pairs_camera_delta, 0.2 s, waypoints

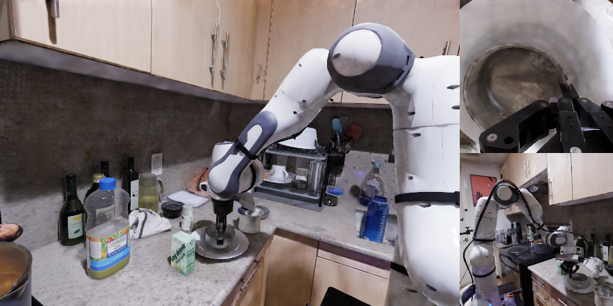R -34 304 772, -6 97 23, 3 23 -97, 4. Camera 470, 7 -99 -16

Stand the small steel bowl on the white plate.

position x=-4 y=+1 z=+0 rotation rx=+0.2 ry=+0.3 rz=+0.5 grip=-3
